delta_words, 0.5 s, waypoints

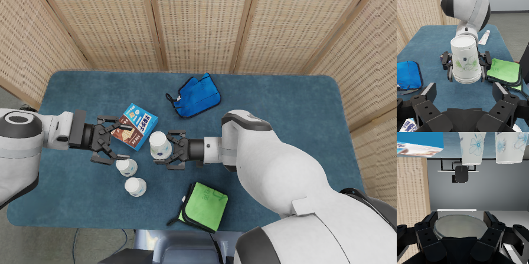R -123 700 205, -100 1 0, 0 0 -100, 70. L -203 636 209, 87 50 2, 2 2 -100, 85. Camera 873, 2 93 36, 100 -2 0

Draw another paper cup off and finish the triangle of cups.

R right 0 L right 82 up 46 away 6 tipnear 1 cw 1 close 1
